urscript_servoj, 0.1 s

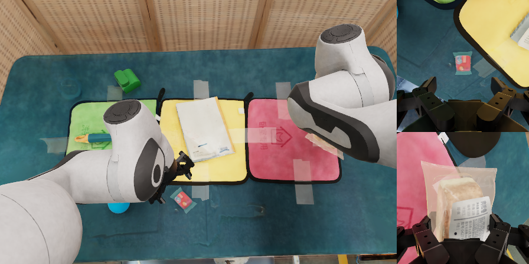R joints -13 17 7 -119 -27 124 -2, 528 -379 128, -20 -32 -93, -49 -79 38, 72. L joints -24 2 2 -147 -25 138 -91, 365 53 97, -23 -21 -95, 69 -72 0, 85. Camera 221 -15 841, 38 1 -92, 1 -100 -1
servoj([-0.2311, 0.3049, 0.1195, -2.0818, -0.4679, 2.1619, -0.0412]) # right
rq_move(38) # right
servoj([-0.4171, 0.0400, 0.0289, -2.5591, -0.4386, 2.4163, -1.5819]) # left
rq_move(0) # left

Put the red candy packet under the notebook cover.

rq_move(37) # right
servoj([-0.4257, 0.0828, 0.0198, -2.5684, -0.4763, 2.4668, -1.5613]) # left
rq_move(69) # left
